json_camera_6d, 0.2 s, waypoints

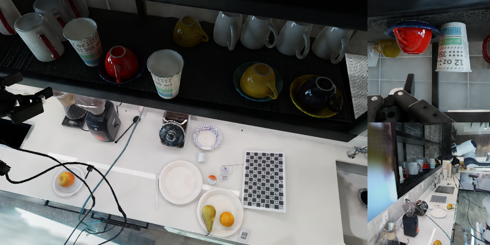R -327 -88 524, 43 -53 73, -88 -41 23, 88. Camera 1199, -1 -47 -88
{"arm": {"position": [-0.327, -0.088, 0.524], "rotation": [-0.174, 0.741, 0.648, -0.884, -0.408, 0.229], "gripper": 0.088}}

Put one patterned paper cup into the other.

{"arm": {"position": [-0.327, -0.090, 0.526], "rotation": [-0.174, 0.740, 0.649, -0.885, -0.406, 0.225], "gripper": 0.088}}
